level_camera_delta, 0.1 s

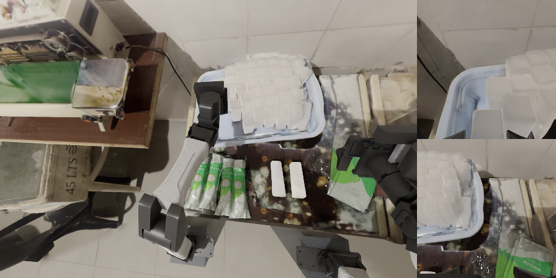R 303 547 84, 7 67 74, 100 -1 -8, 74. L -95 650 325, -1 47 88, 100 6 -2, 56. Camera 764, -17 95 25, 98 18 0

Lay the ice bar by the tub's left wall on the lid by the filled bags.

R500500500 L500500500500500500498
